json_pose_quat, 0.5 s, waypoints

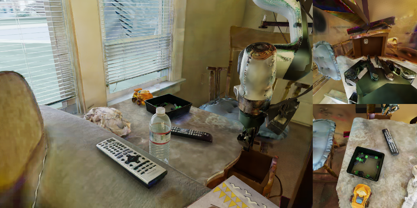R 294 98 38, -4 -27 -96, 17 95 -28, 24. Camera 222 786 449, 50 -77 -40, -83 -55 2
{"arm": {"position": [0.294, 0.098, 0.038], "rotation": [0.010, -0.088, -0.986, 0.140], "gripper": 0.024}}

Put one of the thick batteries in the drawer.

{"arm": {"position": [0.357, 0.063, 0.093], "rotation": [0.018, -0.093, -0.983, 0.160]}}
